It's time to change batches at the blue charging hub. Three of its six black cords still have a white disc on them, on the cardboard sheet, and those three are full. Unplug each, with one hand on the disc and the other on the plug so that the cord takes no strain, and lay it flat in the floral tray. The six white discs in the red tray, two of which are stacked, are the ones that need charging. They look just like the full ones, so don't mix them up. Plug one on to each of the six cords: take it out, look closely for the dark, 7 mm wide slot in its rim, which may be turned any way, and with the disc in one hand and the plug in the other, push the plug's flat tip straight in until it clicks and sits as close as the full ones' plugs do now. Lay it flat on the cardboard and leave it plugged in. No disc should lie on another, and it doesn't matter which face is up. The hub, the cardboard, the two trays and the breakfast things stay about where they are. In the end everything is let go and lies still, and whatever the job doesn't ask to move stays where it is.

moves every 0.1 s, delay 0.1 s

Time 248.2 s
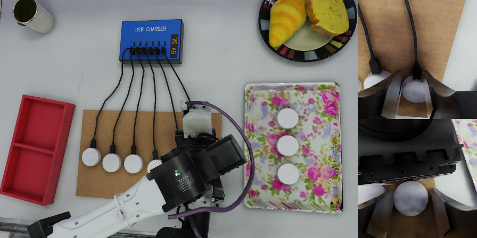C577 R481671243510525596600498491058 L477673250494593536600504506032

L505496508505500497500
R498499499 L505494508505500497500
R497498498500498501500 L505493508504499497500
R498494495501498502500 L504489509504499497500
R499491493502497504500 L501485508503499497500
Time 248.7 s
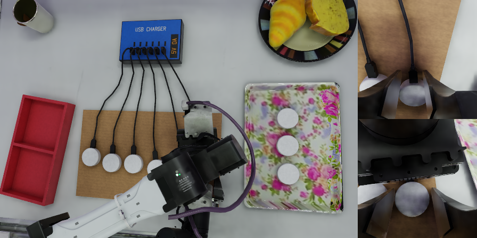C577 R480670243508525597600500491058 L479673251496592539600501506032

R503488490502497505500 L500478508503499496500
R505488486502496505500 L500470508503500495500
R506494482499496501500 L493463512503501496500
R507501480496496497500 L486457515502503496500
R509509478492498491500 L467454523500504498500
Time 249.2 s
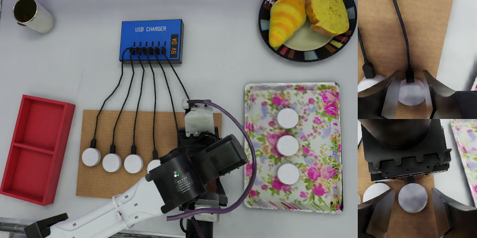C577 R480664240503522598600507496058 L480670252499591541600499504032

R512514476490499486500 L449457531497505500500
R512509475490500484500 L433460535495505501500
R510498477492501485500 L426462536494506501500
R507487480495501490500 L422465528494506500500
R507482483497501493500 L423465521494507499500
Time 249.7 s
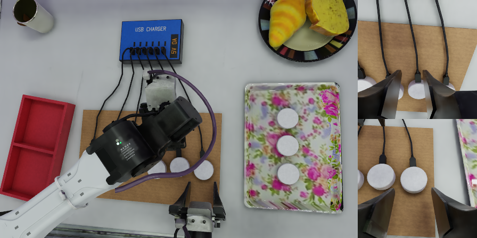C577 R479662232500532595600498501058 L455658267496593537600503503032

R505484488500501496500 L422467513494508499500
R501485492501501498500 L423467509494508498500
R499490497502501500500 L421471502494509497500
R498492500503501501500 L420474497494509497500
R499494501503502501500 L420478488495509497500
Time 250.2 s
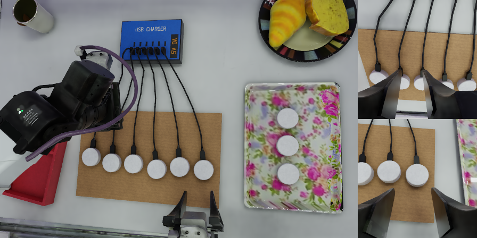C577 R478657229498534594600498503058 L422649272495595530600505500032

R499495501503502501500 L422479484496509496500
R499495501503502501500 L427483477496508496500
R499495501503502500500 L432485475497507495500
R499496501503502500500 L442489473498506495500
R499496501503502500500 L451492472498504495500
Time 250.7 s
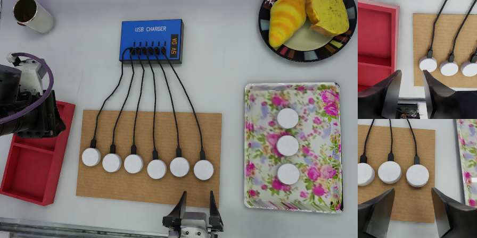C577 R478657229498534594600498503058 L390644266496597525600504498032

R499496501503502500500 L466494477499502495500
R500498500 L478496483499500496500
L492497491500500496500
L499498495500501496500
L503497498500501496500
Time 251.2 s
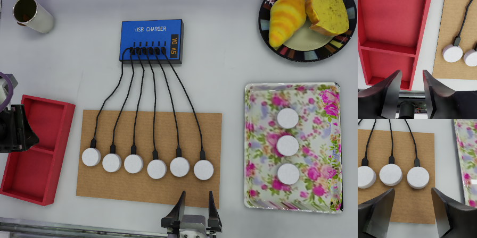C577 R478656229499531595600499501058 L379644260496597524600504499032

L503496498500501496500
L503495498500501496500
L502495498500501496500
L502496498500500496500
L501496498
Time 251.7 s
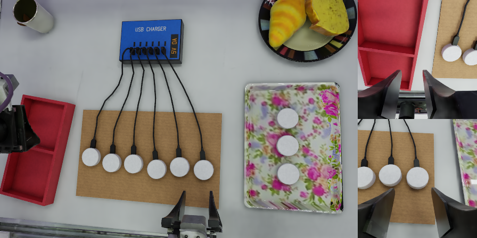C577 R478656229500531595600498501058 L379644260499597525600502498032

L501497498
L501499499
hold
hold
hold
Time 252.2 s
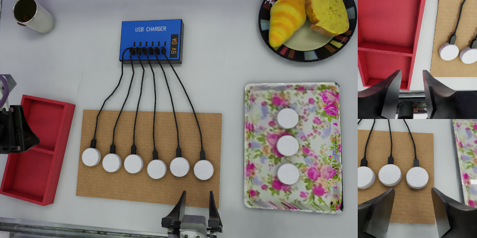C577 R478656229500531595600498501058 L380643260501597525600500498032

hold
hold
hold
hold
hold
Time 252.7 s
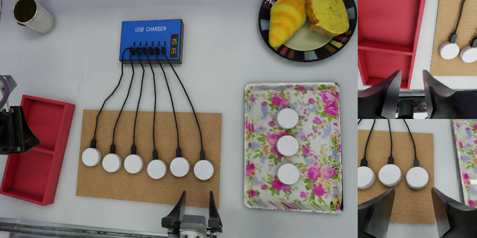C577 R478656229500531595600498501058 L380643259500597524600500498032

hold
hold
hold
hold
hold
hold
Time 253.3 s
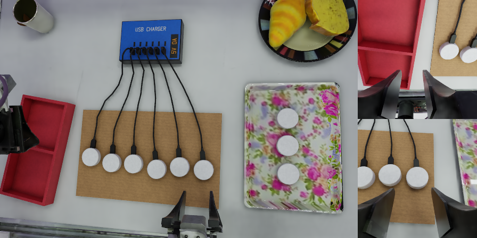C577 R478656229500531595600498501058 L380643260501597524600500498032

hold
hold
hold
hold
hold
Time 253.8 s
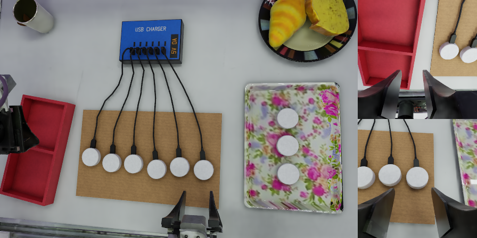C577 R478656229500531595600498501058 L380643260501597524600500498032

done
